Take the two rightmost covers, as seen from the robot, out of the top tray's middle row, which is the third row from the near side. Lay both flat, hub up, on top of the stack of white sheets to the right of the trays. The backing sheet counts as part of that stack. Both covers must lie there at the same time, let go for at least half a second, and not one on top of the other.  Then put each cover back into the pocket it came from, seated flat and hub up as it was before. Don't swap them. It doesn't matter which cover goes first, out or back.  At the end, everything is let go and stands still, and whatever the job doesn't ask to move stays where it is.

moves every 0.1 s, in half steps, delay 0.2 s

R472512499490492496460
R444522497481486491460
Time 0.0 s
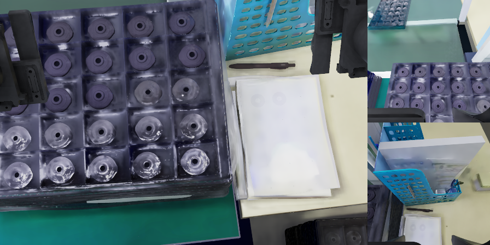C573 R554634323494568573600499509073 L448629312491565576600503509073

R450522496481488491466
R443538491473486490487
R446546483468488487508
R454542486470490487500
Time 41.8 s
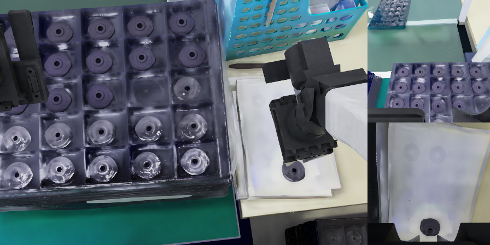C573 R550693295498600507598501520027 L448629312491564576600503509072

R510500477492502497500
R510500475492502497500
R510498475492502497500
R510498475492502497500
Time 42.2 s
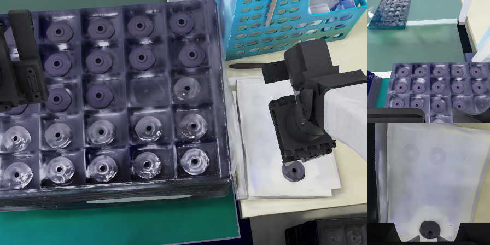C573 R550694295498600507598501520027 L448629312491564576600503509072

R510498477492502497500
R509496483494502497500
R506494491
R503494496
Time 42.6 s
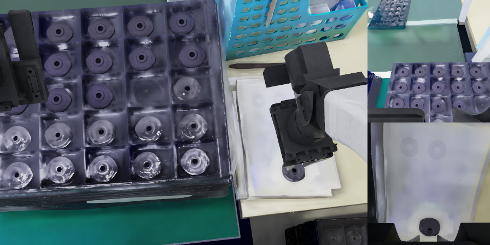C573 R551694293498600505598501519027 L448629312491564576600503509072

R502494500
R500496502
R499496504
R499498504
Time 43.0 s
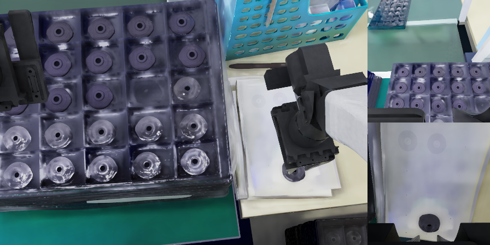C573 R551694292498600503598501519027 L448629312491564576600503509072

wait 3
R502512502
R502520502
R502526500
R502528502
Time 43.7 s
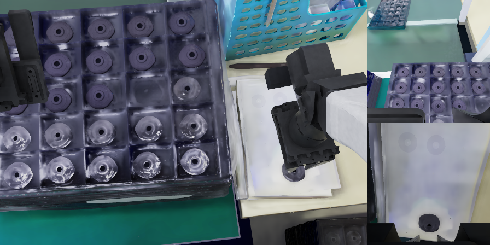C573 R551694292498600504598501519027 L448629312491564576600503509072

R502530502
R502532502
R502532500
R502528500
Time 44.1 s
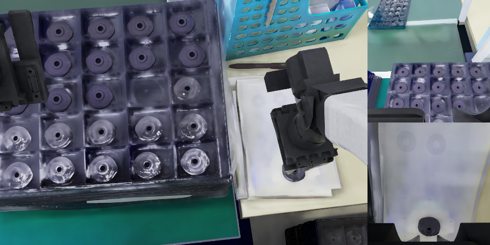C573 R551696292498600505598501519027 L448629312491564576600503509072

R502522502
R502516502
R502514502
R502512500
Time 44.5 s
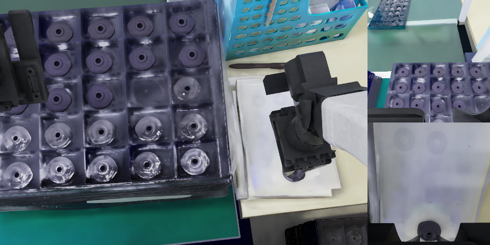C573 R551698292498600505598501519027 L448629312491564576600503509072

R502512498
R502510498
R502506500
hold
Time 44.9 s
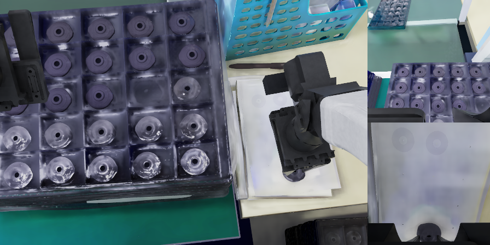C573 R551700292498600504598501518027 L448629312491564576600503509072

hold
hold
R500500500500500500474
R500500500500500500474
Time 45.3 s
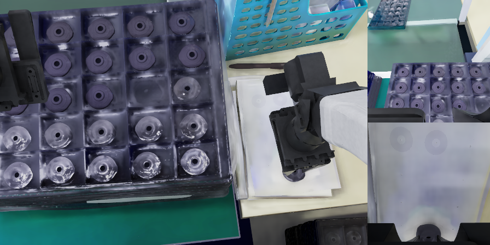C573 R552700292499600504598501518027 L448629312491564576600503509072

R500500498500500500487
R500500498500500500488
R498466500500500500488
R498430500500500500488
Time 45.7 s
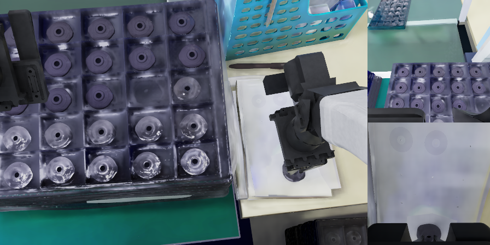C573 R552700292499600504598501518013 L448629312491564576600503509072

R493384503
R490350511
R484338510504492501490
R483340493500484498490
R462356486496474497490
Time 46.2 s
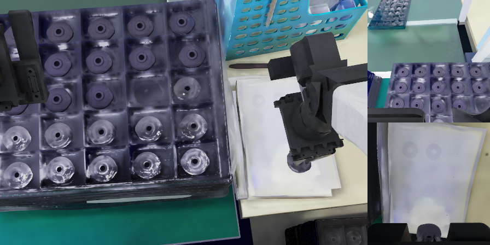C573 R551685295498600507598501518013 L448629312491564576600503509072

R446366485495468495490
R432400493495470495490
R427432500497474495490
R429462502493478495490
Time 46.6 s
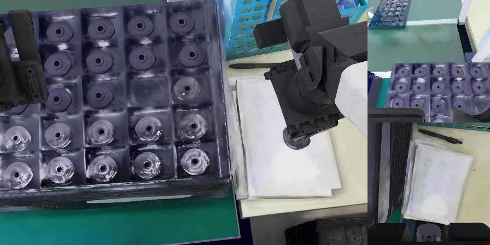C573 R543663299497599512595499530013 L448629312491564576600503509072

R454480496491486494490
R448484506497488495490
R441484513500488498490
R421484522502486498490
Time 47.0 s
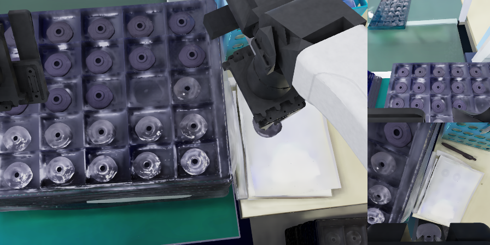C573 R532657301497599510590498543013 L448629312491564576600503509072

R435488516504488501490
R436488518504490499490
R436488520504488499490
R420486529506486499490
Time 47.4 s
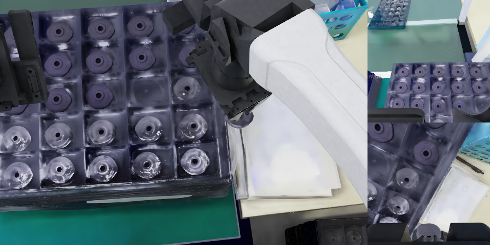C573 R522657305497599511586497551013 L448629312491564576600503509072

R436490518504488501490
R439490514502488498490
R437490516502488498490
R421490525504484499490
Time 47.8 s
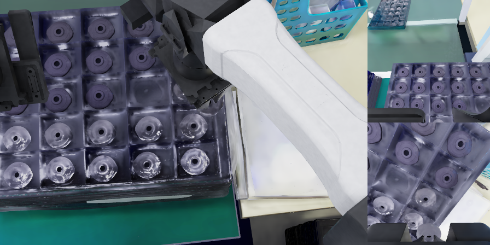C573 R511656309496599513582496558013 L448629312491564576600503509072

R437492514502486498490
R440496510502488498490
R443496513504490501490
R436496520506490501490
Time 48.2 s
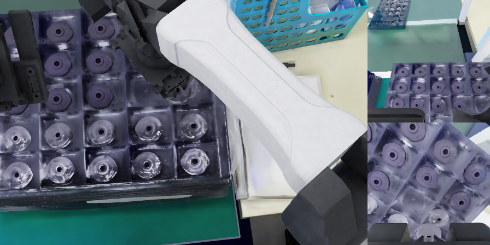C573 R499657314494599516577495563013 L448629312491564576600503509072

R450496510504490501490
R470512499498494498490
R487524494493498493490
R493532495493500493490
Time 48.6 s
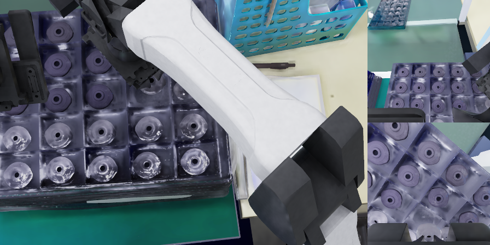C573 R490657318492598519575494566013 L448629312491564576600503509072

R493524495495500493490
R495518493495498495490
R495514493497498495490
R493518493495498495490
